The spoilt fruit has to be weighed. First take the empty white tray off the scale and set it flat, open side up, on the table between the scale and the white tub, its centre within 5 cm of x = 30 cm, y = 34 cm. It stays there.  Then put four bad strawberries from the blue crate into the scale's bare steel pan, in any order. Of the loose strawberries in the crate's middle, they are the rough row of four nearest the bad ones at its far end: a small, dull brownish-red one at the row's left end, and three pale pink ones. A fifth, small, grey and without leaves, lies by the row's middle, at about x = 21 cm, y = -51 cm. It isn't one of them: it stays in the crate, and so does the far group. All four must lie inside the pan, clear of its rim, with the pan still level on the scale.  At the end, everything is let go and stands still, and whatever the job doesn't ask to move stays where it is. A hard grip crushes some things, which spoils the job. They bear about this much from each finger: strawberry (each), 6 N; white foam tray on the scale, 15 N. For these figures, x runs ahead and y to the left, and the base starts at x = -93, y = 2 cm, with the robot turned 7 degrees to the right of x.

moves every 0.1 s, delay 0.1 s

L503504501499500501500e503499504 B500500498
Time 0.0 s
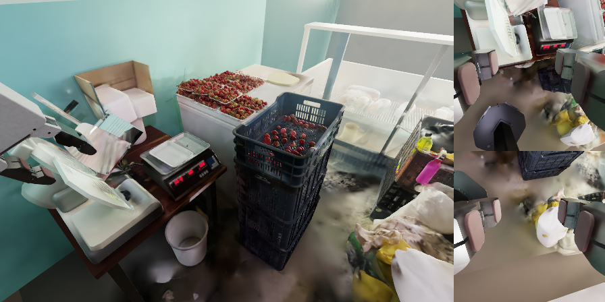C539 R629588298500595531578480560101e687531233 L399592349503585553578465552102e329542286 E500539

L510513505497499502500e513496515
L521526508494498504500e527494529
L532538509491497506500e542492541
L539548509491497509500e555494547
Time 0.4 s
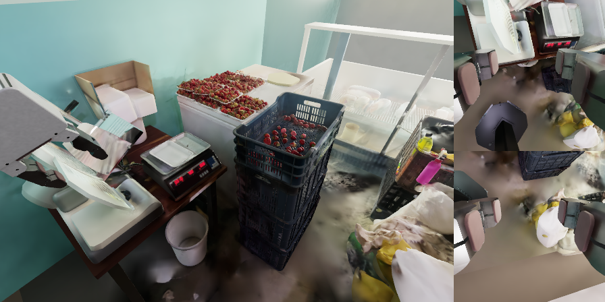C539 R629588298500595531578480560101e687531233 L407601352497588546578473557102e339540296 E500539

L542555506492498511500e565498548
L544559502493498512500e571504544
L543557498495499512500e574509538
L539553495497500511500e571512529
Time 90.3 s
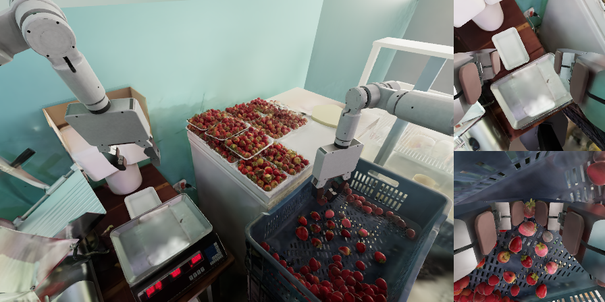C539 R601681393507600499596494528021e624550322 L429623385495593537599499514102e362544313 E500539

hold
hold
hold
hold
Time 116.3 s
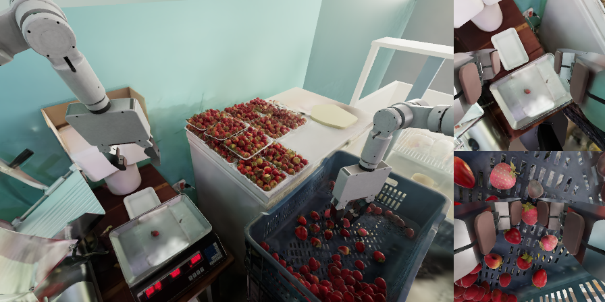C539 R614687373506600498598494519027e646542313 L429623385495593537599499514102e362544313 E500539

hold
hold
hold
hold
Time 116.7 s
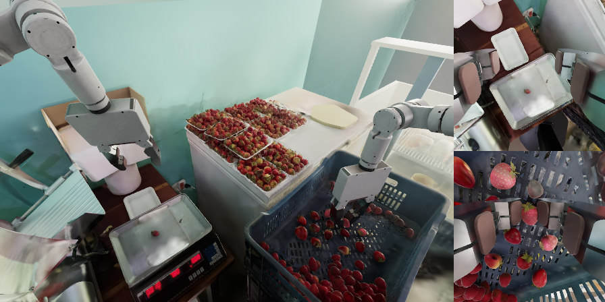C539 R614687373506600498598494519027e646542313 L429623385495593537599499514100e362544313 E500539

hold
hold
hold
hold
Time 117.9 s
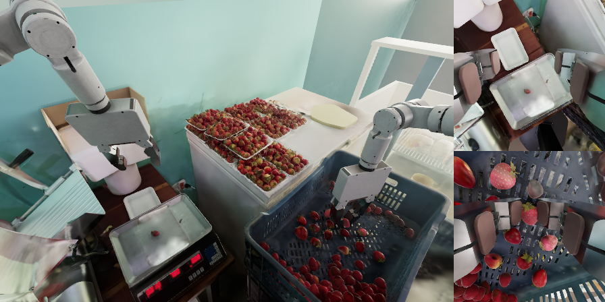C539 R614687373506600498598494519027e646542313 L429623385495593537599499514100e362544313 E500539

hold
hold
hold
hold
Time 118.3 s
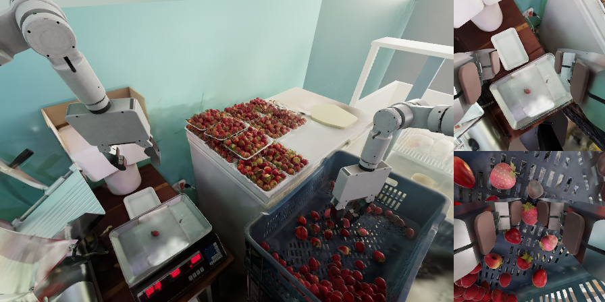C539 R614687373506600498598494519027e646542313 L429623385495593537599499514102e362544313 E500539

hold
hold
hold
hold
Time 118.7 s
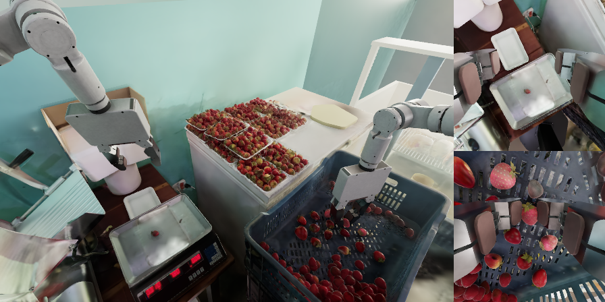C539 R614687373506600498598494519027e646542313 L429623385495593537599499514100e362544313 E500539

hold
hold
hold
hold
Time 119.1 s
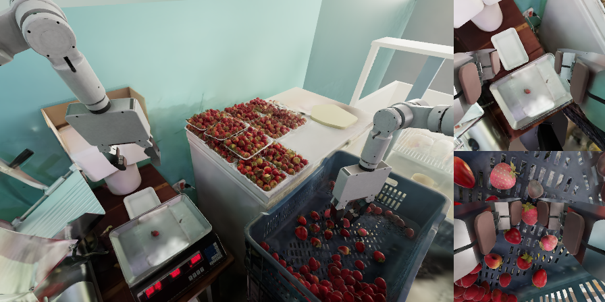C539 R614687373506600498598494519027e646542313 L429623385495593537599499514102e362544313 E500539

hold
hold
hold
hold
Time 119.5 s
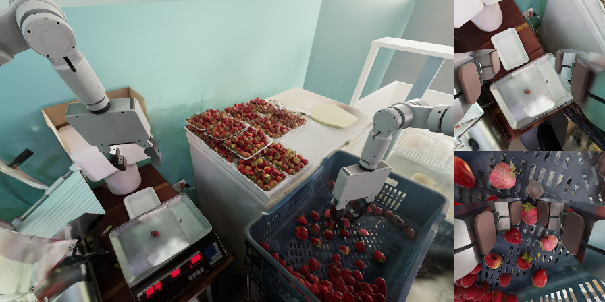C539 R614687373506600498598494519027e646542313 L429623385495593537599499514100e362544313 E500539

hold
hold
hold
hold
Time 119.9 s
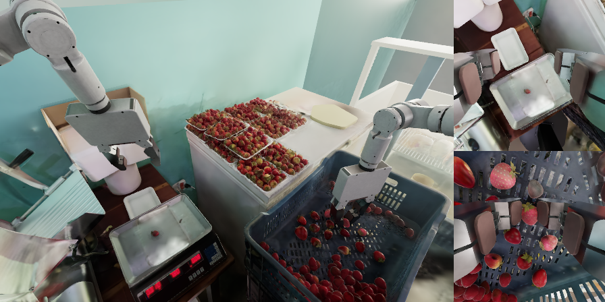C539 R614687373506600498598494519027e646542313 L429623385495593537599499514102e362544313 E500539

hold
hold
hold
hold
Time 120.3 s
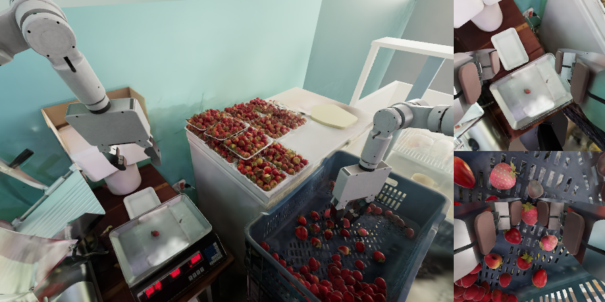C539 R614687373506600498598494519027e646542313 L429623385495593537599499514100e362544313 E500539

hold
hold
hold
hold
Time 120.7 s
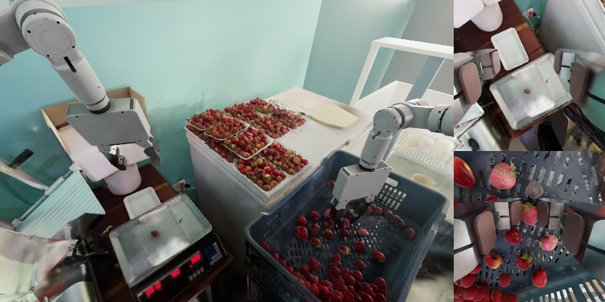C539 R614687373506600498598494519027e646542313 L429623385495593537599499514102e362544313 E500539

hold
R500498500
R500497500
R500493500
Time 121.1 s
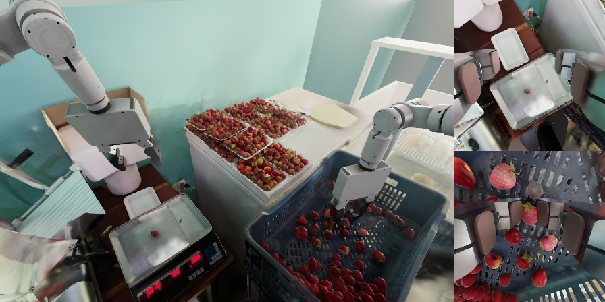C539 R614687373506600498598494519027e646542313 L429623385495593537599499514101e362544313 E500539

R500490500
R499488501
R499486500
R499491500
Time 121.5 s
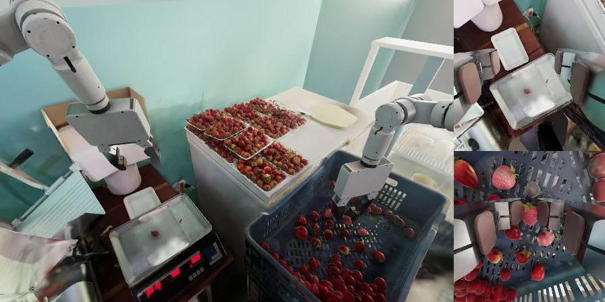C539 R615682373507600498598494519027e646540312 L429623385495593537599499514100e362544313 E500539

R500492501
R499489500
R499492501
R500498501
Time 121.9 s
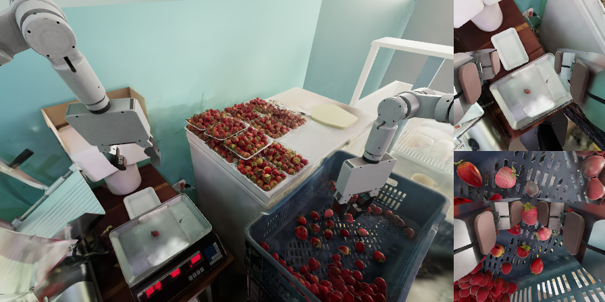C539 R615679373507600498598493519027e646538311 L429623385495593537599499514102e362544313 E500539

hold
hold
hold
hold
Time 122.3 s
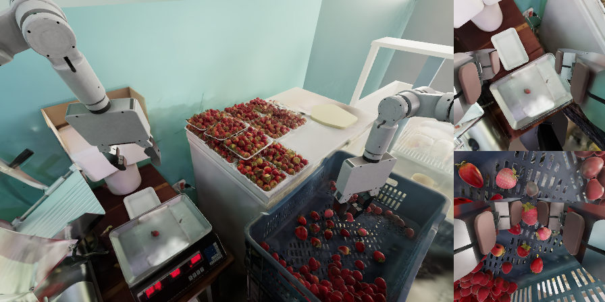C539 R615679373507600498598493519027e646538311 L429623385495593537599499514100e362544313 E500539

hold
hold
hold
hold
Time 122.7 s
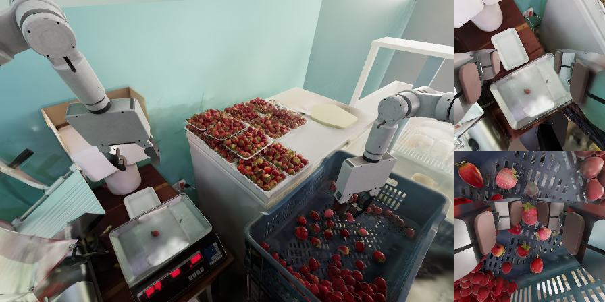C539 R615679373507600498598493519027e646538311 L429623385495593537599499514102e362544313 E500539

hold
hold
hold
hold
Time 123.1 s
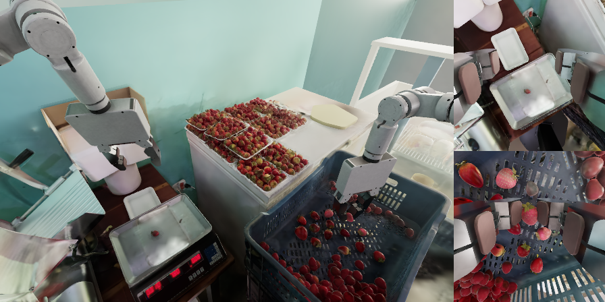C539 R615679373507600498598493519027e646538311 L429623385495593537599499514100e362544313 E500539

hold
hold
hold
hold
